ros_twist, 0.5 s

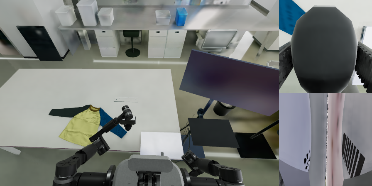R 302 -148 30, 100 0 2, 2 -1 -100, 29. L 496 168 185, 0 0 -100, 1 -100 0, 60. Camera -71 23 1336, 64 4 -77, 4 -100 -1

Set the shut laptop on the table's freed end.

right_twist: {linear: {x: 0.000, y: 0.000, z: -0.030}, angular: {x: -0.01, y: 0.05, z: 0.00}}
right_gripper: {position: 0.000}
left_twist: {linear: {x: 0.000, y: 0.000, z: 0.000}, angular: {x: 0.00, y: 0.00, z: 0.00}}
left_gripper: {position: 0.054}
